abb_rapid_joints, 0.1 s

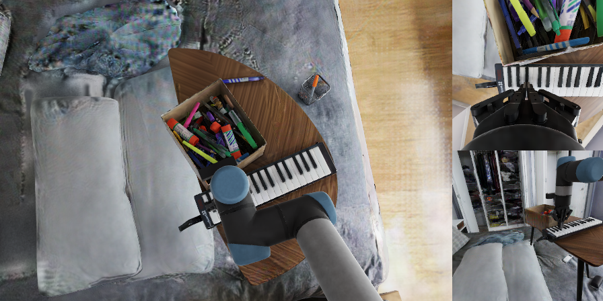R joints -178 -78 120 -132 -90 -6, 475 154 70, 0 0 -100, 15 -99 0, 1. Camera 362 194 1106, 23 -7 -97, -26 -97 0
MoveAbsJ [-177.7,-77.7,119.7,-131.9,-89.8,-6.1], vmax, fine, tool0;
g_MoveTo 1.5;

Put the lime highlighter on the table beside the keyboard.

MoveAbsJ [-178.8,-82.2,113.2,-118.8,-87.5,-15.1], vmax, fine, tool0;
g_MoveTo 17.5;
